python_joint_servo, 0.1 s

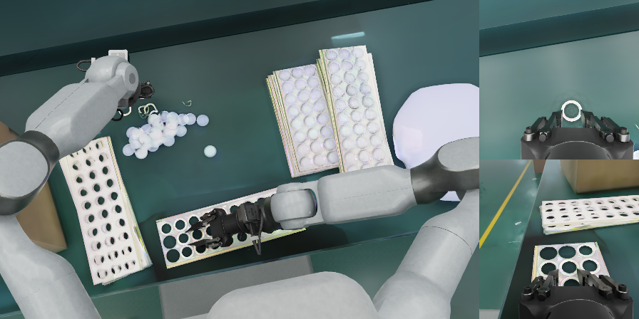R joints 9 42 -87 117 50 -9 -7, 264 94 11, -2 79 -61, 100 3 1, 31. L joints 139 72 -69 -65 -147 33 -21, 660 156 28, 33 -5 -94, -15 -99 0, 31. Camera 116 -1 1208, 26 -5 -96, -19 -98 0
right.servo_j([0.150, 0.730, -1.518, 2.046, 0.881, -0.158, -0.128])
right.gripper.move(0.031)
left.servo_j([2.430, 1.249, -1.199, -1.139, -2.569, 0.577, -0.368])
left.gripper.move(0.031)

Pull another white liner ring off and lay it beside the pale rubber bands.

right.servo_j([0.151, 0.730, -1.521, 2.044, 0.884, -0.169, -0.129])
left.servo_j([2.449, 1.254, -1.194, -1.119, -2.563, 0.570, -0.360])
left.gripper.move(0.020)
